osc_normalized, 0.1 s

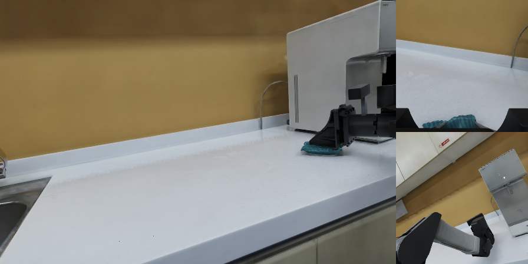R 598 -98 31, 93 38 -4, 38 -92 6, 41. Camera 103 449 211, 92 -35 -18, -37 -92 -10

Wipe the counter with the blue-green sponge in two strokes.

[0.002, 0.064, 0.021, -0.007, -0.011, 0.002, -0.11]
